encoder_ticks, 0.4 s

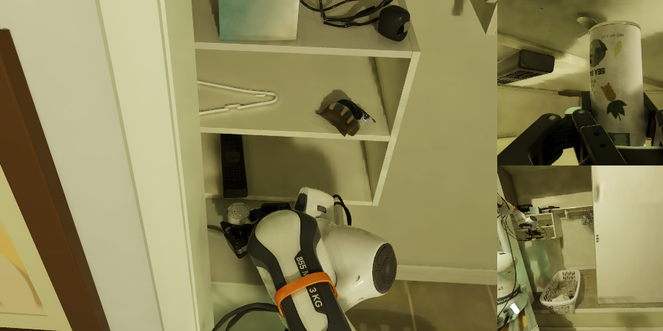R joints 22 -11 34 -120 77 147 -87, 605 -302 896, 89 1 -46, -2 100 -1, 41. Camera 126 136 1658, 52 -51 -69, -70 -72 1
2303,1928,2439,688,2921,3719,1063,41

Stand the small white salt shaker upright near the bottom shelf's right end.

2299,1922,2437,690,2921,3707,1072,2
